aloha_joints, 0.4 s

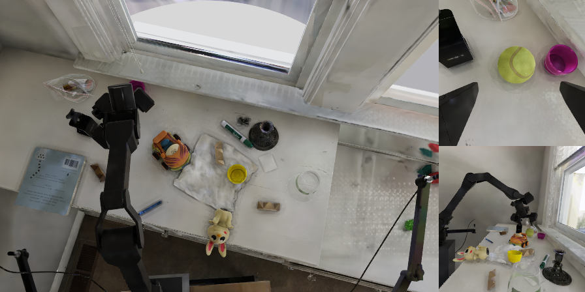R joints 4 121 95 -29 -16 -35, 530 85 98, 52 32 -79, 66 -74 13, 84. Camera 118 -185 1072, 29 -1 -96, -6 -100 -1
[0.069, 2.118, 1.653, -0.504, -0.287, -0.610, 0.98]

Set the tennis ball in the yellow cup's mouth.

[0.091, 2.233, 1.721, -0.451, -0.276, -0.595, 0.99]
